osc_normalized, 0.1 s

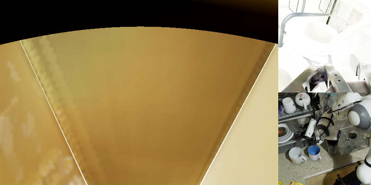R 636 145 333, 83 45 -33, 55 -77 33, 37. Camera 531 805 1510, -12 -76 -64, -99 15 0

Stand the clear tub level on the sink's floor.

[0.023, 0.012, -0.008, -0.003, 0.000, -0.004, 0.17]
